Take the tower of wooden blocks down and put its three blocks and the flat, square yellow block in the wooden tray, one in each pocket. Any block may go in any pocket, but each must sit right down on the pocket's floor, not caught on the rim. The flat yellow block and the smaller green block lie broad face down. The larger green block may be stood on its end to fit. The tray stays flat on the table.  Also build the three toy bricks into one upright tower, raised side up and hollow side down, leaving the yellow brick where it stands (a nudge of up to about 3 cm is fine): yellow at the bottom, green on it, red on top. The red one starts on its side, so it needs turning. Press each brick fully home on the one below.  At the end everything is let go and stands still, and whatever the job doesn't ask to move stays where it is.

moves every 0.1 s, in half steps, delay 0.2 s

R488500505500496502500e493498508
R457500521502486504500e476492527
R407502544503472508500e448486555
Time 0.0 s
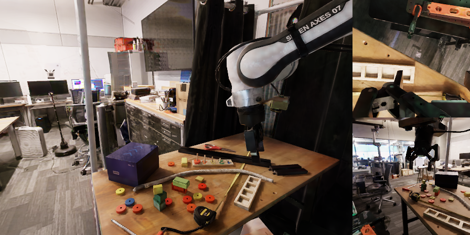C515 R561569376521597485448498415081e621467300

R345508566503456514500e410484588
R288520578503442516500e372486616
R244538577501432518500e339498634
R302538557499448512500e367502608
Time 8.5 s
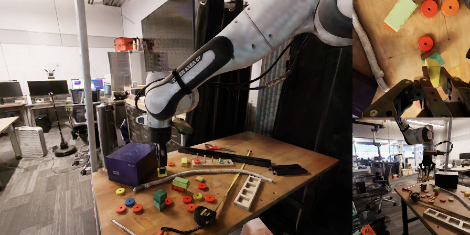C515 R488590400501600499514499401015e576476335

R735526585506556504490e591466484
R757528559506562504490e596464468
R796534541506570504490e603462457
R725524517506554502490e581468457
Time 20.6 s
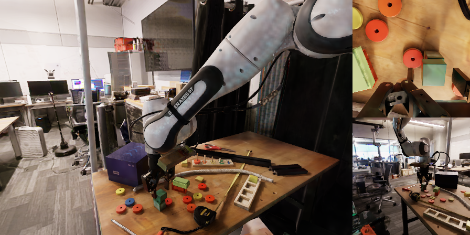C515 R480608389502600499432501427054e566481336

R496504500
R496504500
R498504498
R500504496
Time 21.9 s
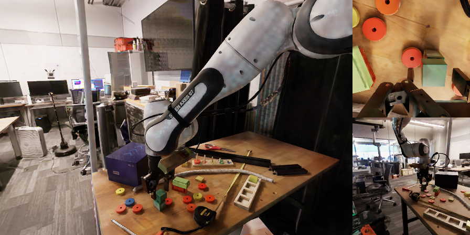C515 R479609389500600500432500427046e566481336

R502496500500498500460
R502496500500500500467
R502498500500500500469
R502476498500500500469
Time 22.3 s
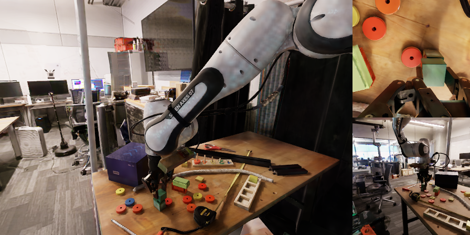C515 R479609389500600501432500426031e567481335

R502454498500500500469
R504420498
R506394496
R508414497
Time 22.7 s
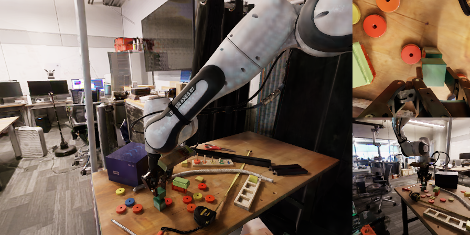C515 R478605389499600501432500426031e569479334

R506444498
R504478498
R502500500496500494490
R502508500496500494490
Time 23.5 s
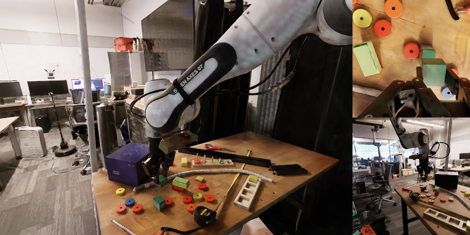C515 R480594388500600500432500426031e573476332

R494500506
R498500504
hold
hold
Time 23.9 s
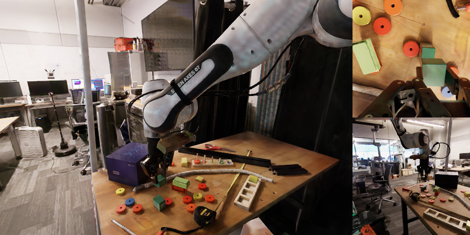C515 R479594389500600500433500426031e572477332

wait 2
R517500511500506500490e510496501
R554504538500524500490e526490504
R611508573500552500490e550480507
R680516604500582500490e576470507
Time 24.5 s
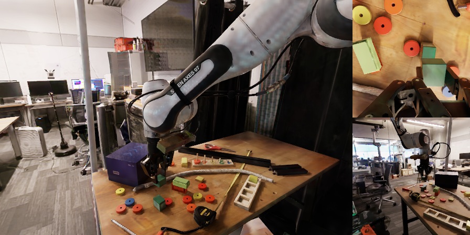C515 R480594391500600500431500428031e573477333

R743518614502606502490e602458497
R692510575504582504490e589462486
R717510554506592504490e598458468
R734512531506608502490e601458453
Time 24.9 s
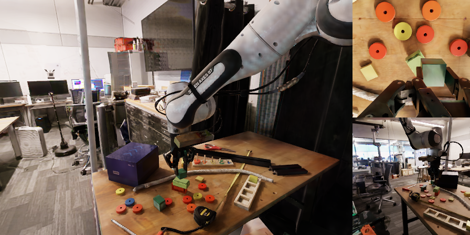C515 R508598410502600498408501462031e581475336

R768520515508624503490e606458439
R704512499508592503490e582466443
R698512481508588501490e575470433
R673512463508586501490e563474428
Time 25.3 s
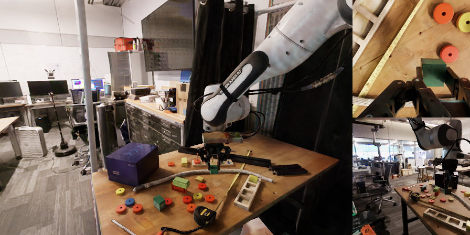C515 R544602418501600496401501513031e593471335

R659514456508584501490e555478429
R625510458508564501490e544482437
R574502467508540501490e529486448
R532496476510522501490
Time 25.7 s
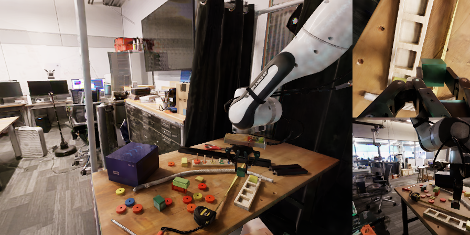C515 R568605416500600496413502550031e600468330

R507492482510512499490
R499494486508508499490
R501494488508506499490
R503496488506506498490
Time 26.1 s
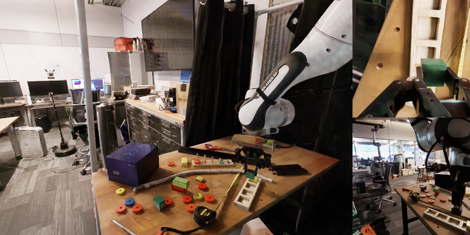C515 R572605414500600497417502556031e602467327

R505496490506504500490
R505496492
R502496496
hold
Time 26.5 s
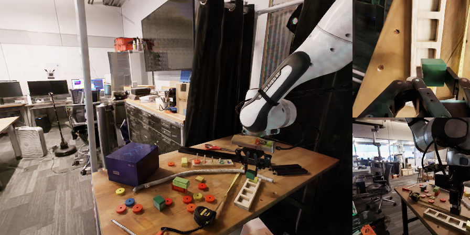C515 R572604413500600500418500558031e603467325

hold
hold
R500504502
R500504502
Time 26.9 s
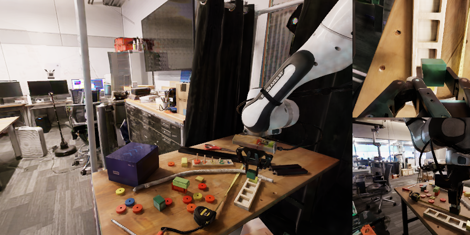C515 R572604412500600501419500558031e603467324

R500504502
R500504502
R500504502
R500504502
R500524502
R500540500
R500546500
R500548500
R500544500
R500538502
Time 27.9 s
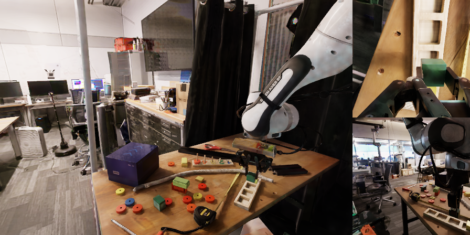C515 R572609412500600500419499558031e602467327

R500528502
R500524502
R500520504
R500520504
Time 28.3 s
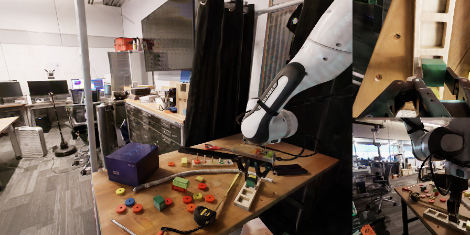C515 R572614412500600500419500558031e601468331

R500520504
R500520504
R500514504
R500510504
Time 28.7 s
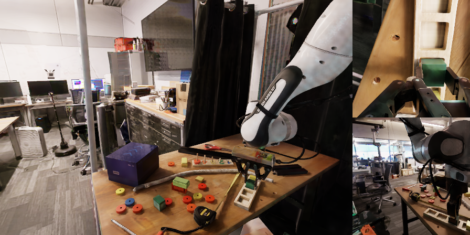C515 R572616412500600500419500558031e600469333

R500504504
R500502504
R500502504
R500502504
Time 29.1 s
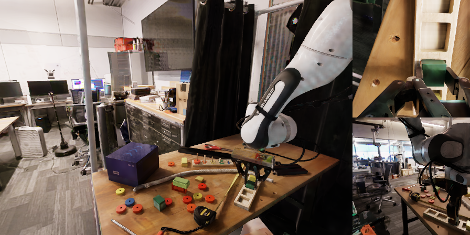C515 R572617412500600500419500558031e600469334

R500502504
R500502504
R500500504
R500500504
R500500504
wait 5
R500498500498500500517
R500498500498500500517
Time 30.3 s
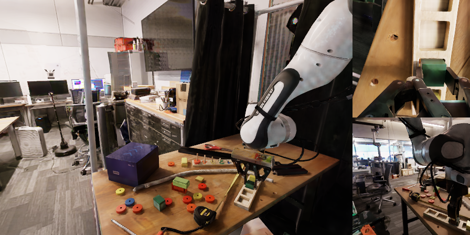C515 R572617413500600500419500558031e599469335

R502482498498500500517
R502464498498500500511
R502438496
R503414492
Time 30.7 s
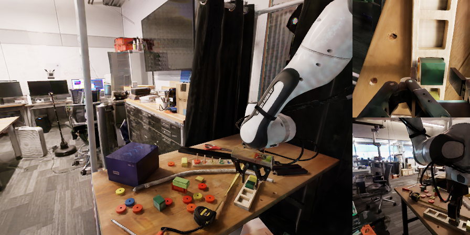C515 R572617413500600500419500558048e600469334

R503424490
R503444486
R503468484
R503486482
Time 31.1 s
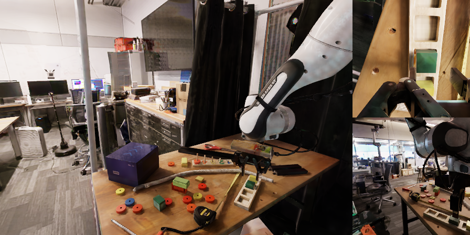C515 R572608415500600501419500558048e601468329

R503494482
R503494484
R503494488
R501494490
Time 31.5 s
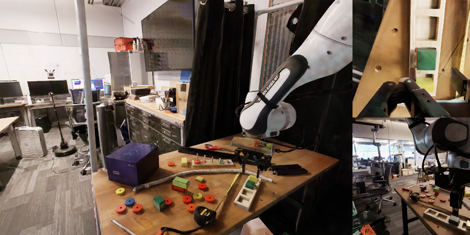C515 R572607414500600500419500558048e602467327

R500496494
R498498496
hold
hold
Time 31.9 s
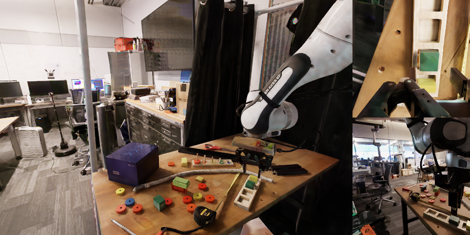C515 R573606412500600500419500558048e603467325

R496502502
R496502502
R496502502
R498502502
hold
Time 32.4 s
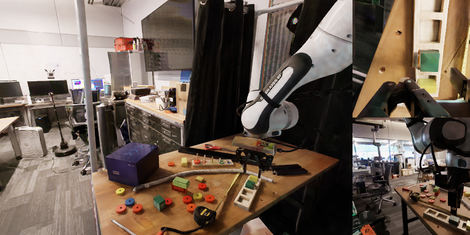C515 R572606412500600500419500558048e603467325

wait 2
R498502504500498498500e498500504
R494502506502490496500e498500504
R489500507504478494500e496502506
R485500513507462490500e493502508
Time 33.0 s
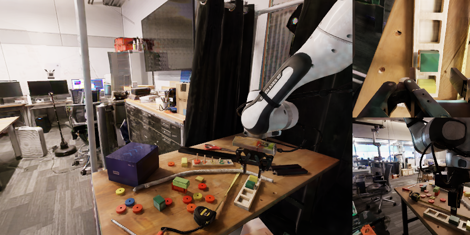C515 R572606412500600500417500556048e603467325

R481498519509448485500e491502509
R474496526513434483500e489504511
R464496532515422479500e485504515
R454496535516410477500e483504517
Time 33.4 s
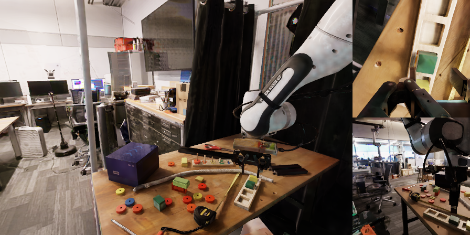C515 R570605412505600503407504537048e602467325

R444496536516398473500e481506521
R431496538516388471500e478506525
R421494537516380469500e478508525
R410492534516372467500e476508525
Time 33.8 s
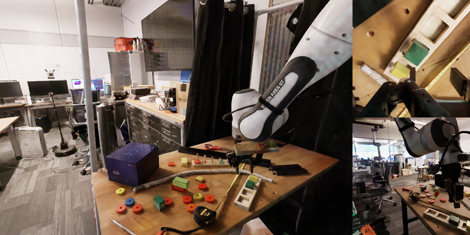C515 R562603416515597517403518482048e600467325

R398492529516366463500e476508525
R386490523517362461500e474508524
R375490514517358457500e472510524
R367492505517356455500e472510524
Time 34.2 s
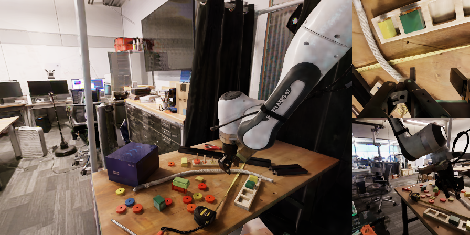C515 R550601418516593533434535434048e597468327

R360492495519354453500e472510524
R357494483519354451500e470510524
R356496471521356449500e472510522
R356496461523358447500e472510522
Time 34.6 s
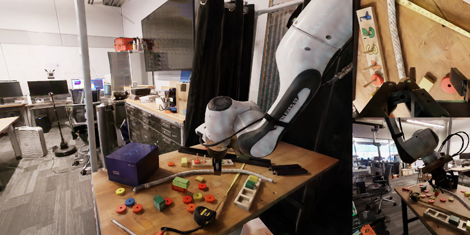C515 R531599416507586551505551414048e594468328

R359498451525360450500e473510520
R364500441525364450500e473510520
R372502434527368452500e475510518
R380506428529374454500e475510518
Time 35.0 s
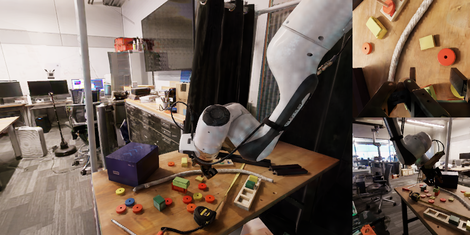C515 R512597409489578562572549450048e591469329

R391508423529382456500e475510518
R401510421529390458500e477510517
R411510422527398462500e477510517
R421510427524408466500e479510515
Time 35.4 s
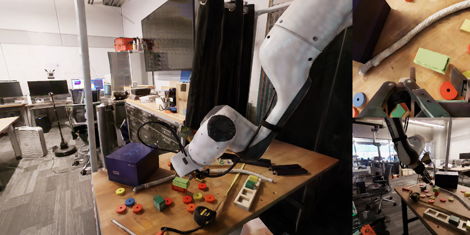C515 R497597398470573562595530510048e588470329

R432512431522418469500e481510515
R444512438520428475500e483508515
R453512447515440479500e485508515
R465512456509452485500e487508515
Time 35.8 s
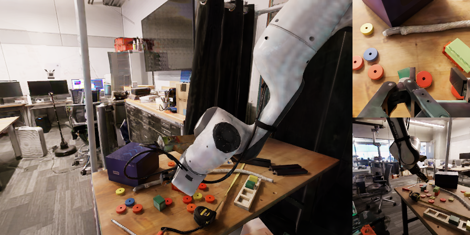C515 R488597389457570558585509552048e586470329

R474512466505466490500e489506513
R481512477500478494500e491506513
R485512483496486498500
R489512485494490500500
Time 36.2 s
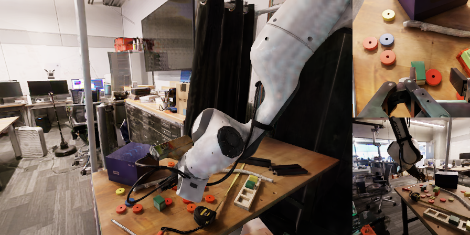C515 R485597385452569555575499567048e585471330

R489510487494492500500
R491510487492494499500
R491510487492494499500
R493510489494496500500
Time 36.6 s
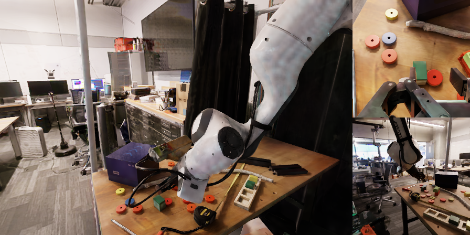C515 R484597384452569554573498568048e585471330

R496508496
R498506500
hold
hold
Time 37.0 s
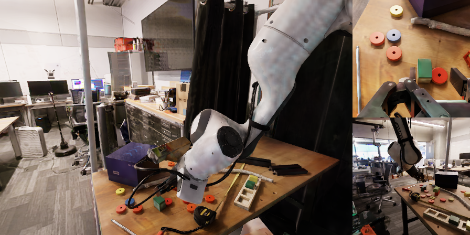C515 R483599383451570551572500570048e584472331

hold
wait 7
R496522504
R489544509
R485564515
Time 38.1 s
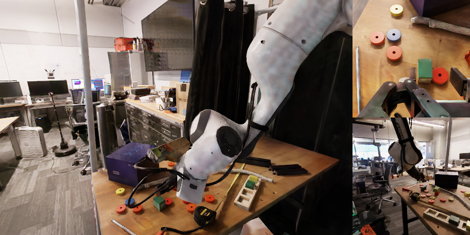C515 R483599383451571551572500570048e584472333

R479572521
R475570520
R475556516
R477546515
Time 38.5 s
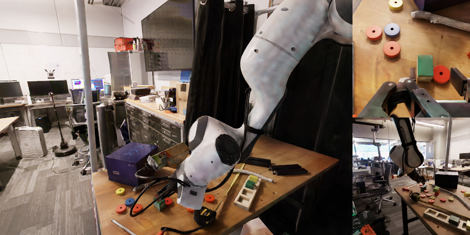C515 R482607385451571551571498571048e581475337

R479536513
R483530511
R485526511
R487520509
